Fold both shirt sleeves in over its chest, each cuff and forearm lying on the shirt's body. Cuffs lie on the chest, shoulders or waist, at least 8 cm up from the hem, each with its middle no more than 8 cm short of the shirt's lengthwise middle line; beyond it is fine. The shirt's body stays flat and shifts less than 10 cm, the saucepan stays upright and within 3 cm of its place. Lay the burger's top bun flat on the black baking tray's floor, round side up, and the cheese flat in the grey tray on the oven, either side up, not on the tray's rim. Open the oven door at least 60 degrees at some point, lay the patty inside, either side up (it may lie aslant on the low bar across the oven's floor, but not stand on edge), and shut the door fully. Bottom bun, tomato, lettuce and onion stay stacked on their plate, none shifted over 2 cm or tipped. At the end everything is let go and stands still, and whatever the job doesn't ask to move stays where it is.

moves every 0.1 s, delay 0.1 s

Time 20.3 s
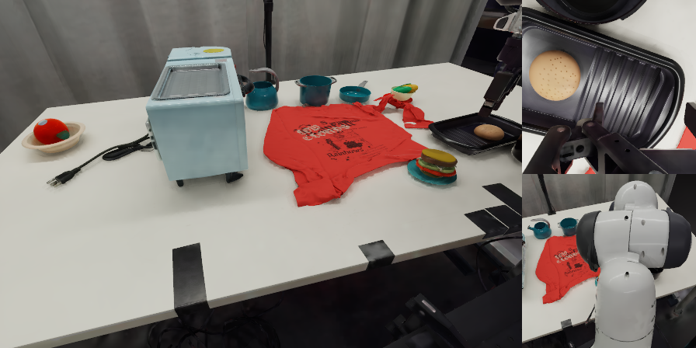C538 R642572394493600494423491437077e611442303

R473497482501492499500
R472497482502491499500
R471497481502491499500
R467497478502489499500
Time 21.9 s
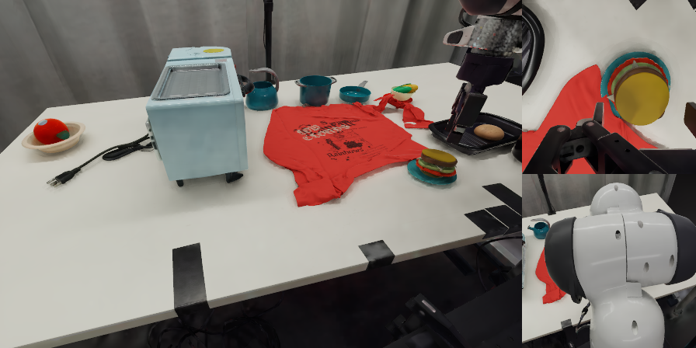C538 R605573368491599487450485415077e603431287

R496507503503496499500
R497508505503496499500
R497508506502497499500
R496509507502497500500
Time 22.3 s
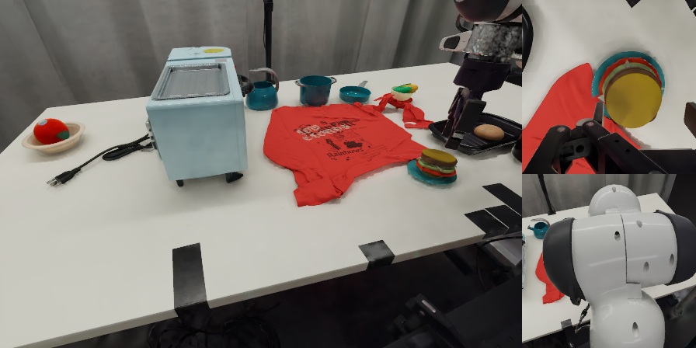C538 R603575366491599487453485413077e602431286

R496510508502497500500
R496510510502497500500
R497509511
R497507512
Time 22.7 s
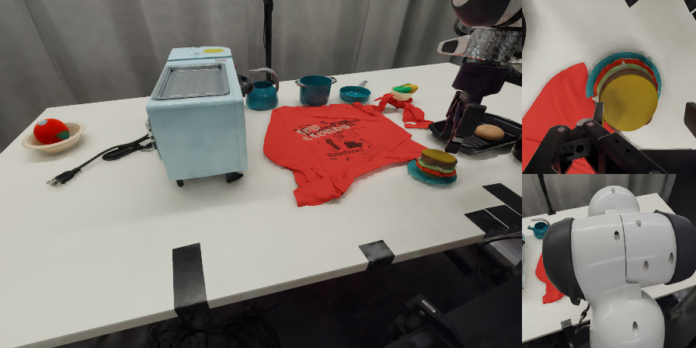C538 R603576365491599487456484412077e602431286

R498506513
R498505513
R498505513
R498505513
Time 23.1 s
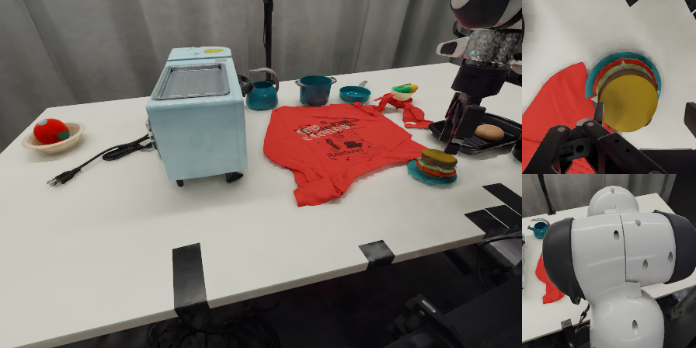C538 R602576365492599487457484411077e602431287

R498504512
R499503510
R499502507
R500500504
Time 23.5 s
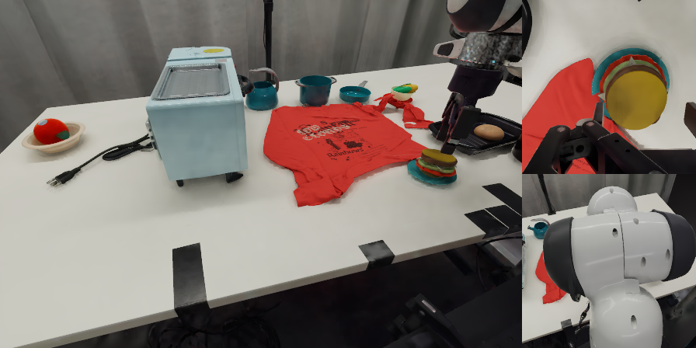C538 R602578367492599488457486411077e602432288

hold
hold
hold
hold
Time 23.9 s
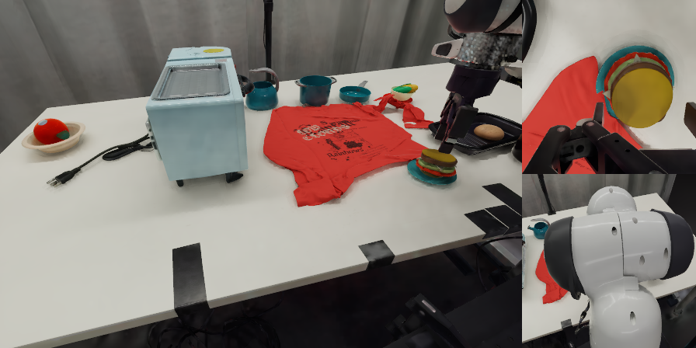C538 R602578368492599489457486411077e602432289

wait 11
R500504498
R500507497
R500510497
R500510499
R501511501
R501513502
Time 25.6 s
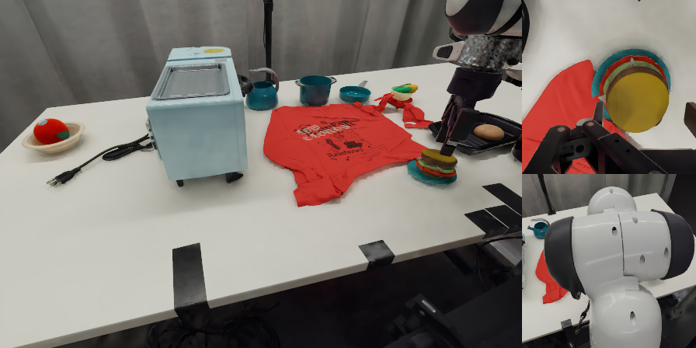C538 R602579366492599488456485411077e602432289

R500515503
R500517504
R500515504
R500512505
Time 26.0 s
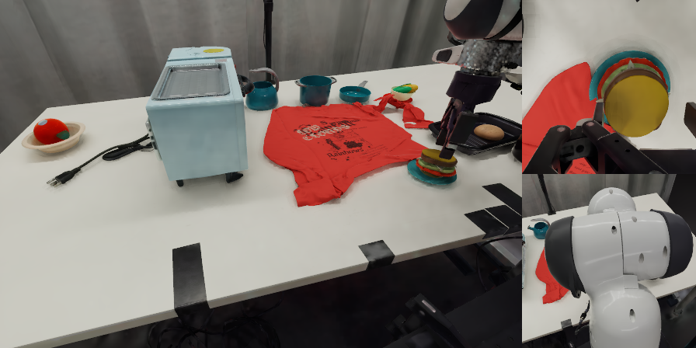C538 R602580366491599487456485412077e602433290

R501510505
R501508506
R501508506
R501508506
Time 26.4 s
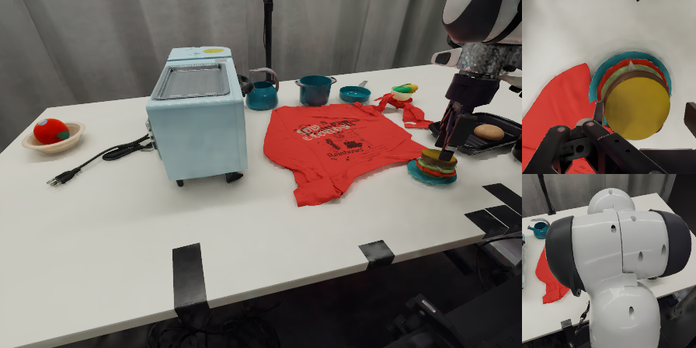C538 R602581366491599487456485412077e602433291

R500507504
R500505503
R500503502
R500500502
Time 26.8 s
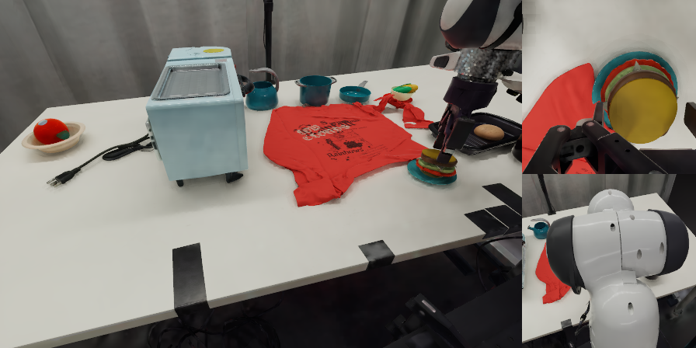C538 R602583366492599488456486411077e602434292

R500499502
R500498502
R500499502
hold
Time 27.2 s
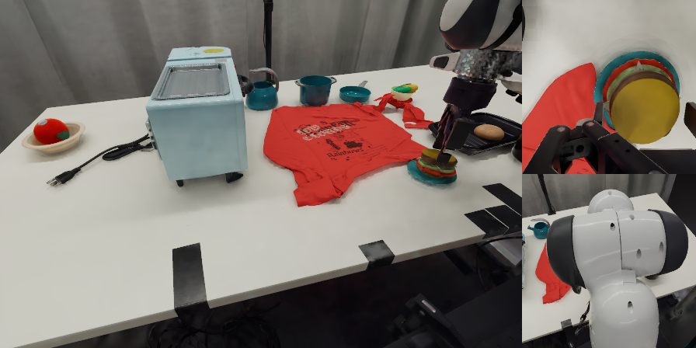C538 R602583367492599489456486411077e602434293

hold
hold
hold
R500500499500500500478
R500500499500500500478
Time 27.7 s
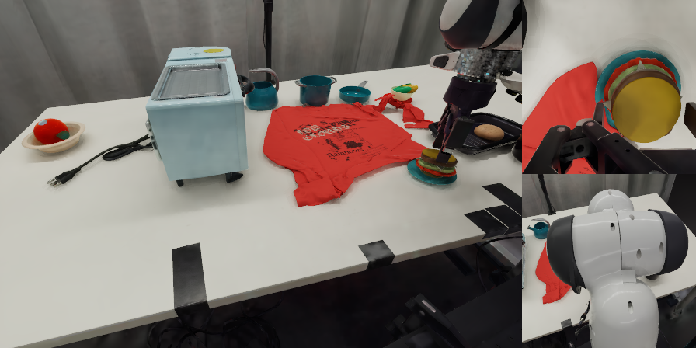C538 R602583367492599489456486411075e602434293

R500500499500500500482
R500500499500500500492
R500500499500500500492
R500500499500500500492
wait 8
R500490499
R500480500
R500462499
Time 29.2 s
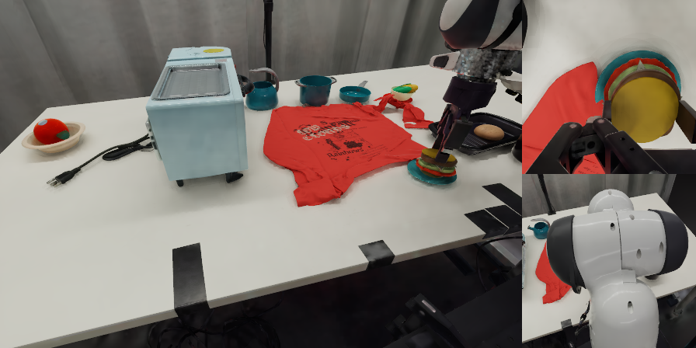C538 R602583367492599489456487411063e602434292

R500446499
R501452499
R503464498
R505480496
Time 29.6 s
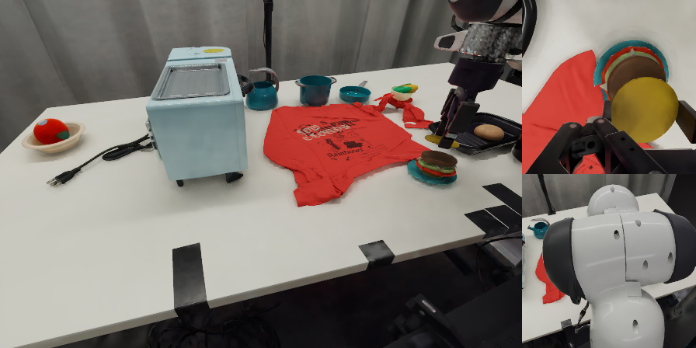C538 R601573368490599490457486411063e602431287

R506491494499501497490
R505496495499502497490
R503498496
R500498498
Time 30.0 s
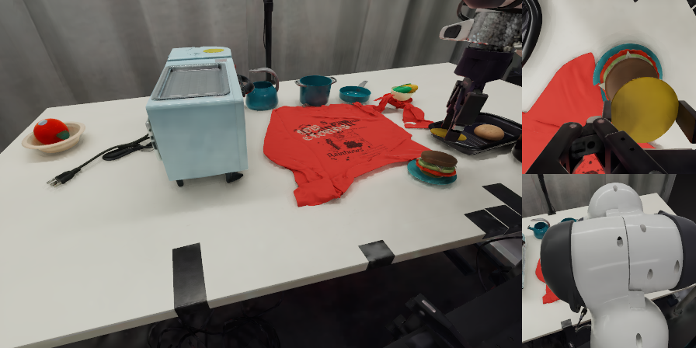C538 R602570367492599489457486411063e603429283

R499498500
R498498501
R498499501
hold
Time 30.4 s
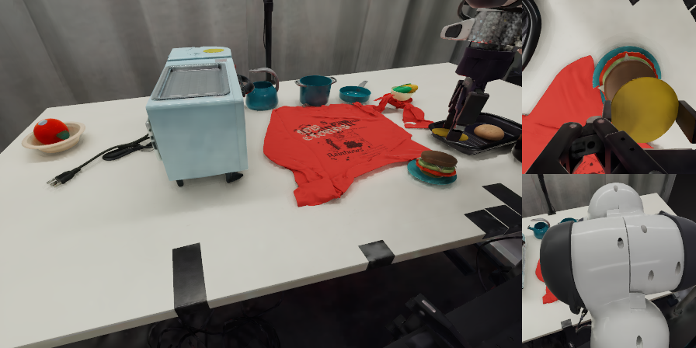C538 R603570367492599489456487411063e603429283

hold
hold
hold
hold
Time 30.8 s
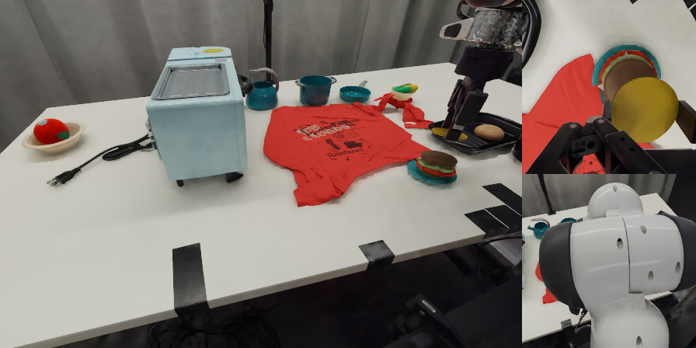C538 R602569367492599489456487411063e602429282

hold
R485491501500503500490
R471482502500506499490
R453470503501510499490
R440461504501512499490
R435456505502513499490
